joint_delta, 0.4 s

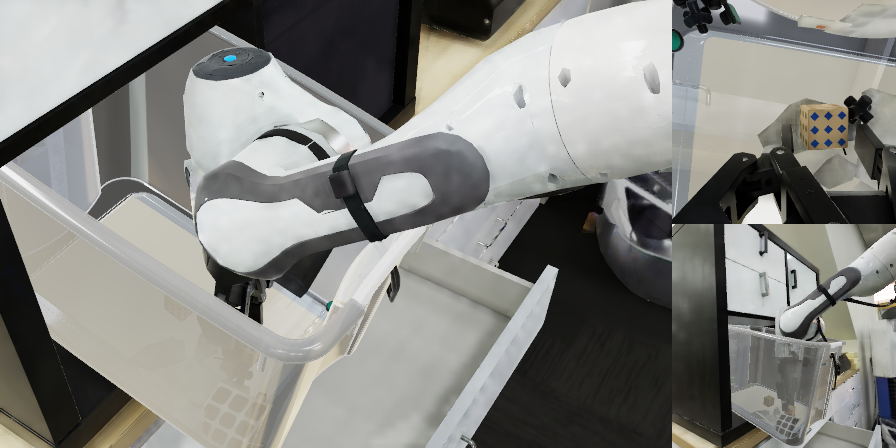R joints -3 36 5 -87 1 124 -11, 709 23 68, 0 7 -100, -18 98 7, 49. Camera 306 468 784, 39 -62 -68, -85 -53 0

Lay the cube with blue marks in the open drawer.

R500500501500498500500496
